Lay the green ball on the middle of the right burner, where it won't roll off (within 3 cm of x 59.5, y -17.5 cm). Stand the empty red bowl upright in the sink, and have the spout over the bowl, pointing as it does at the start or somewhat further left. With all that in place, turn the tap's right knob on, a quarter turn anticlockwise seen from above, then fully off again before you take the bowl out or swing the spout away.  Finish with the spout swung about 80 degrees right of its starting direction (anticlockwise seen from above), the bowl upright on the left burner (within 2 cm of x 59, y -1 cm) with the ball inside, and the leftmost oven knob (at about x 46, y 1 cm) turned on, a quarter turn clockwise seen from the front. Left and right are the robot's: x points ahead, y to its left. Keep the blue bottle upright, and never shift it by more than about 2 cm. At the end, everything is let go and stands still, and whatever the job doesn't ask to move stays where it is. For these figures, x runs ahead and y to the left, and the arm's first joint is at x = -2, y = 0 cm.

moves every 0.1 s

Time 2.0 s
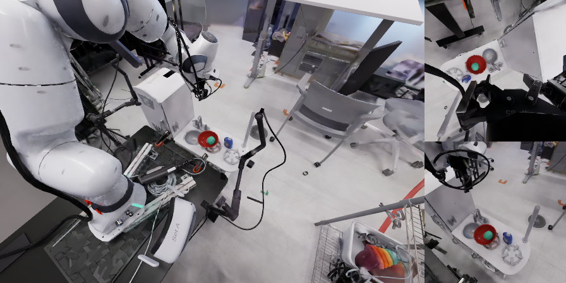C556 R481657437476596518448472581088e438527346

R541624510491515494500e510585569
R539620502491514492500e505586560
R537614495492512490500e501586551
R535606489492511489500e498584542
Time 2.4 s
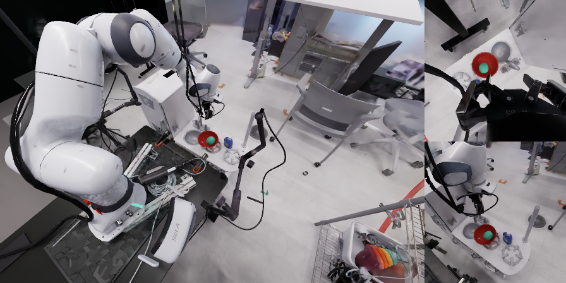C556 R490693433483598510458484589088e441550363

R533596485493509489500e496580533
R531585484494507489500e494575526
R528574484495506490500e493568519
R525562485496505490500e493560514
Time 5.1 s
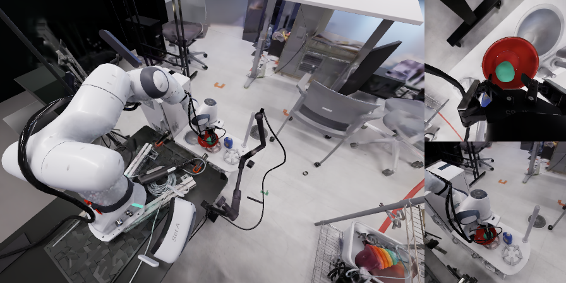C556 R501740420501600499465501594079e438590372

R501535505
R502525506
R502518507
R501511507
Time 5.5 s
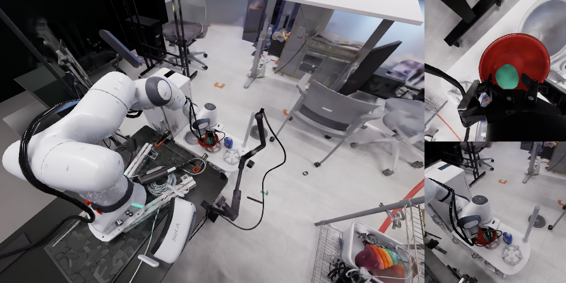C556 R501747420501600499465501594079e439598371

R501506506
R500503504501500502460
R500502503501500502460
R500501502501500502460
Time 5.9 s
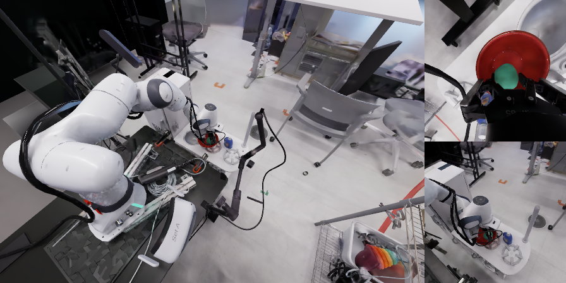C556 R502748422500600500466500594062e440600371

R499501500500500501460
R499501499499499501460
R498500499499499500460
R498500499499499500460
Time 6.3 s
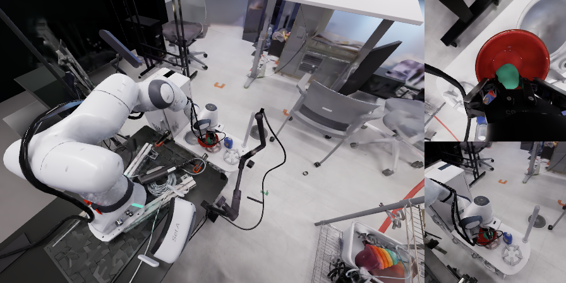C556 R502748422500600501466499594050e441600370

R498500499499500500460
R499500499
Re503498500
hold
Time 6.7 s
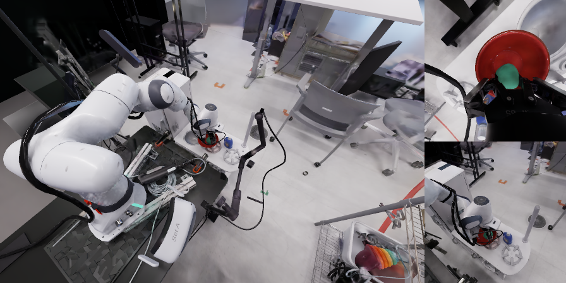C556 R502748422500600500465500594050e441600370

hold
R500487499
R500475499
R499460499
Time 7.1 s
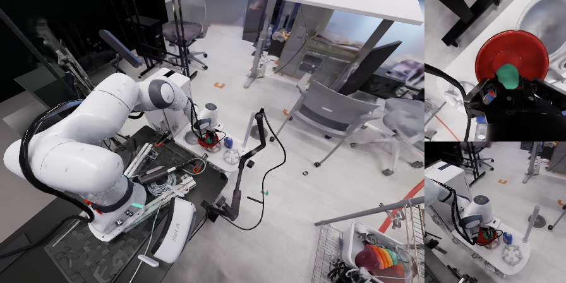C556 R502747423500600500466500594049e441598370

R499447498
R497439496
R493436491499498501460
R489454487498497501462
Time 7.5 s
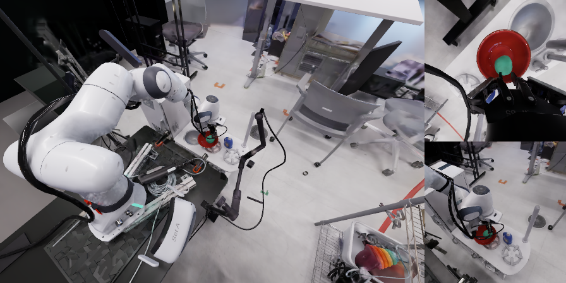C556 R504733426501600503468498595026e441587372

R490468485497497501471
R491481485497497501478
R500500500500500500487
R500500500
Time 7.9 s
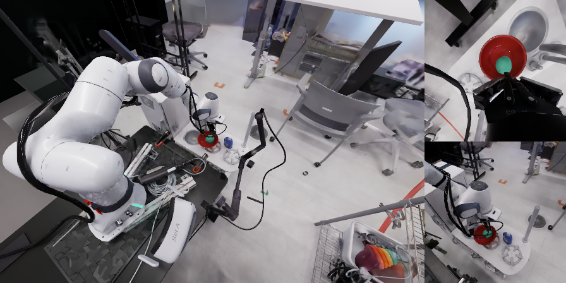C556 R502729425500600502468498595000e439582372

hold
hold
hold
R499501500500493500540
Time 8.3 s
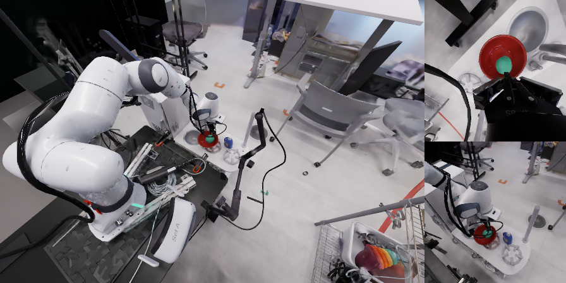C556 R502729425500600502467498595002e439582372

R497502500499486500540
R496503500499479500540
R494503500499476500540
R494504500499474500540
